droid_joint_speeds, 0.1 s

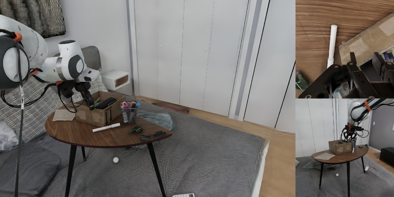R joints 13 12 5 -109 -7 133 56, 636 194 130, 25 0 -97, 52 85 14, 35. Camera -92 -462 584, 83 38 -40, 41 -91 -1

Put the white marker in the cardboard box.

[-0.04, -0.05, -0.06, -0.42, 0.04, 0.43, 0.18, 0.61]
